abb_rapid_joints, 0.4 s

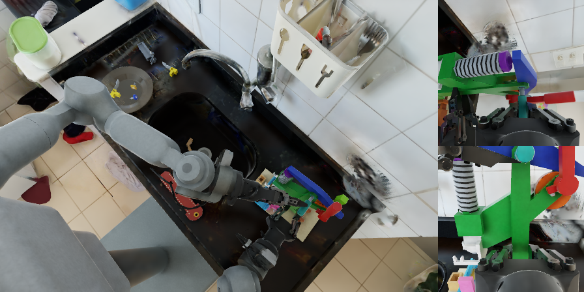R joints 5 23 -87 116 72 26 50, 541 -240 271, 94 10 -32, 10 -99 0, 28. L joints 5 -67 48 -102 -136 -16 -25, 504 -235 414, 56 -78 -27, 3 -31 95, 14. Camera 293 -157 1080, 23 25 -94, 73 -68 0
T_ROB_R: MoveAbsJ [4.9,23.3,-87.2,115.6,71.9,26.3,49.8], vmax, fine, tool0;
T_ROB_R: g_MoveTo 28.0;
T_ROB_L: MoveAbsJ [4.9,-67.2,48.4,-102.3,-135.9,-15.7,-25.1], vmax, fine, tool0;
T_ROB_L: g_MoveTo 14.5;

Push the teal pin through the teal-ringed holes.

T_ROB_R: MoveAbsJ [4.3,23.5,-87.5,115.4,71.9,26.4,49.8], vmax, fine, tool0;
T_ROB_R: g_MoveTo 0.0;
T_ROB_L: MoveAbsJ [4.2,-67.3,47.6,-99.8,-137.1,-13.1,-24.1], vmax, fine, tool0;
T_ROB_L: g_MoveTo 0.0;
